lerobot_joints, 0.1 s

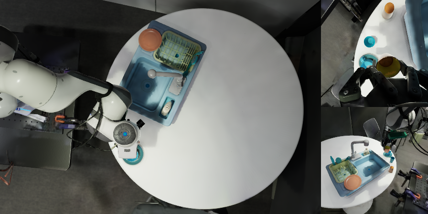R joints 30 11 -46 -137 13 143 17, 472 -145 136, -3 0 -100, 68 74 -2, 58. Camera 591 -130 1516, 0 7 -100, 100 7 0
{"j1.pos": 30.1, "j2.pos": 11.2, "j3.pos": -46.2, "j4.pos": -136.7, "j5.pos": 12.8, "j6.pos": 142.6, "j7.pos": 17.3, "grip.pos": 69}

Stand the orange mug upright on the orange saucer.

{"j1.pos": 34.7, "j2.pos": 3.2, "j3.pos": -47.9, "j4.pos": -142.1, "j5.pos": 4.5, "j6.pos": 144.4, "j7.pos": 28.1, "grip.pos": 22}
